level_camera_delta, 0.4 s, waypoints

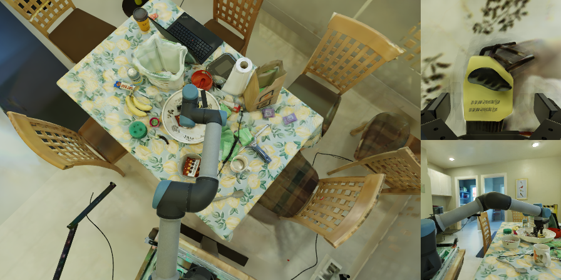R -99 1354 523, -2 99 11, 15 11 -98, 85. Camera 1387, 0 97 24, 100 0 0

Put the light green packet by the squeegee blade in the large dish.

R514422492504478497501
